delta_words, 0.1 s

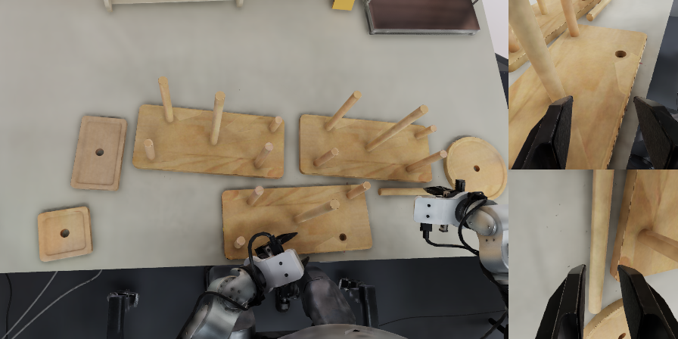R 475 656 139, -4 90 43, -6 -43 90, 22. L 192 655 31, 81 37 45, 46 7 -88, 44. Camera 704, 15 95 26, 99 -16 0

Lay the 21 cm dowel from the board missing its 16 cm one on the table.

R left 36 up 3 near 9 ccw 4 tipleft 4 close 1 L left 11 up 37 away 5 tipaway 5 cw 2 tipright 7 open 2
